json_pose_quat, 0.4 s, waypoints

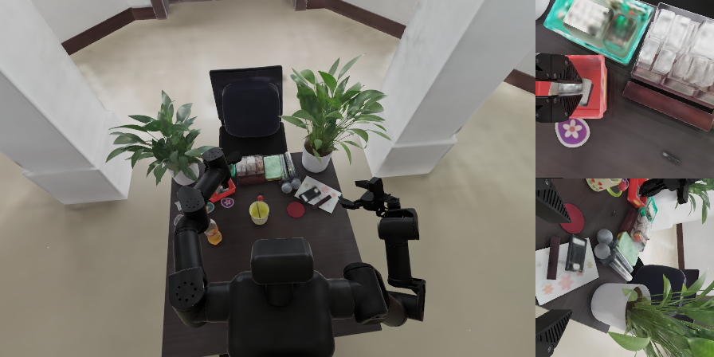R 478 -332 217, 63 52 -58, 63 -77 0, 108. L 617 230 63, 7 4 -100, -88 -47 -8, 15. Camera -106 32 1323, 51 -2 -86, -4 -100 0
{"right": {"position": [0.478, -0.332, 0.217], "rotation": [0.154, -0.837, -0.298, -0.432], "gripper": 0.108}, "left": {"position": [0.617, 0.230, 0.063], "rotation": [0.036, -0.856, 0.515, -0.020], "gripper": 0.015}}

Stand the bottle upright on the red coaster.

{"left": {"position": [0.618, 0.229, 0.077], "rotation": [0.036, -0.855, 0.517, -0.020], "gripper": 0.083}}
